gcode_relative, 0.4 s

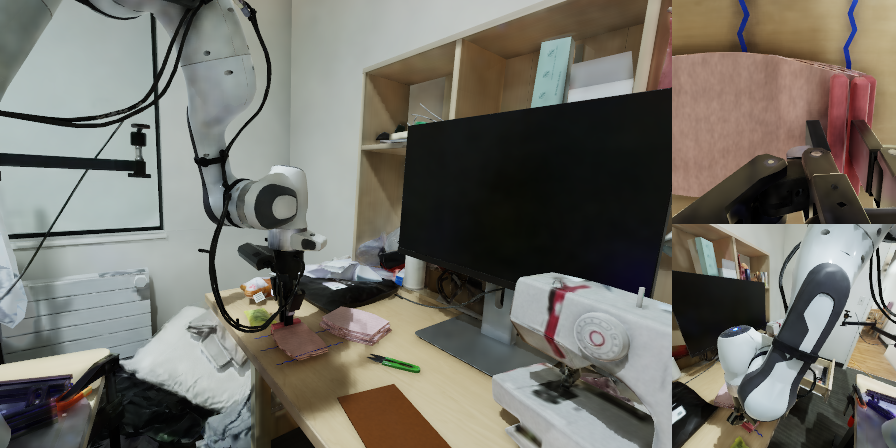R 490 189 41, -1 0 -100, -5 100 0, 18. Camera 206 -477 374, 52 84 -15, 85 -52 3

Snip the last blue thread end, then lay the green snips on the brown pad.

G91 G1 X5.3 Y-7.3 Z8.0 A-0.1 B0.0 C-1.2 S39.8
